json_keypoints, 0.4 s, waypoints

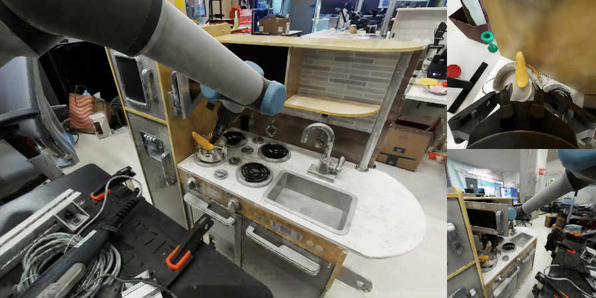R 789 168 167, -11 48 -87, 88 46 15, 44. Camera 260 -327 581, 64 54 -55, 63 -77 -3
{"arm": {"points": [801.5, 110.0, 271.8, 760.8, 153.0, 162.7, 816.9, 182.5, 172.2]}}

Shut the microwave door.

{"arm": {"points": [803.9, 97.2, 297.1, 781.6, 148.8, 190.3, 802.7, 160.0, 194.1]}}
